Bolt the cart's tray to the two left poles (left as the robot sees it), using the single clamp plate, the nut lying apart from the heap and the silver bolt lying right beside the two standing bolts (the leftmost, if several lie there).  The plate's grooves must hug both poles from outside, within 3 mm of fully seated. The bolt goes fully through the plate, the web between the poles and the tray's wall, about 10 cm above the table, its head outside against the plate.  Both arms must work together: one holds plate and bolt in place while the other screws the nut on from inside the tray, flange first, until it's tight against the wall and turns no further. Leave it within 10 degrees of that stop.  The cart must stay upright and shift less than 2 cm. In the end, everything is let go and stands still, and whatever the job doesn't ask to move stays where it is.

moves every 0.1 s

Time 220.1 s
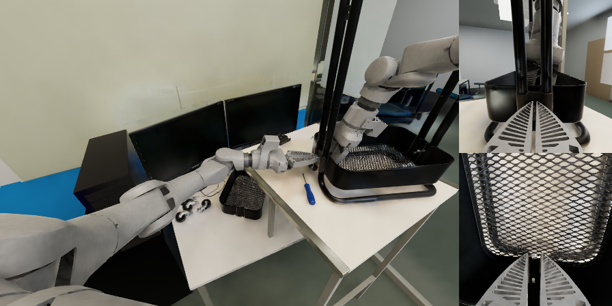C536 R580619386477596513502514401021e604512292 L572610385600507501501501400003e441571319 E513536

hold
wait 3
R500502500
R500502500
hold
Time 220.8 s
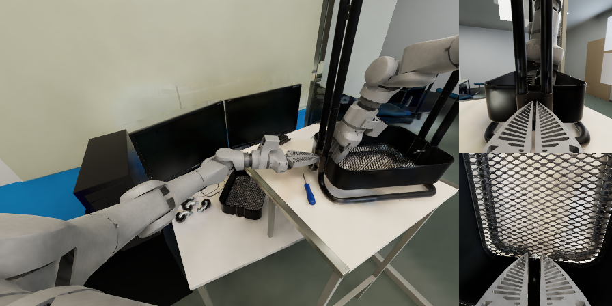C536 R580619386477596513502514401021e604512293 L572610385600507501501501400003e441571319 E513536

hold
hold
hold
R500502500
R500502500
R500502500
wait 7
R500501500
hold
R501501500497501499494
R501501500494501498494
R500502501496500498500
R500504500
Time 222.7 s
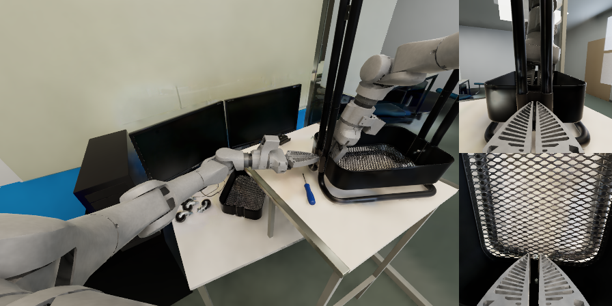C536 R580619386478597509502510400015e601515295 L572610385600507501501501400003e441571319 E513536

R501503499
R501501499
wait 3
R501501500500500500493
R501501500500500500493
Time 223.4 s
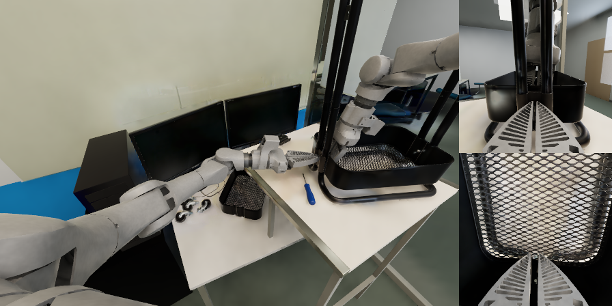C536 R580619386478597509502510400010e601515295 L572610385600507501501501400003e441571319 E513536

hold
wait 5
R500499500
R500498500
R501493500
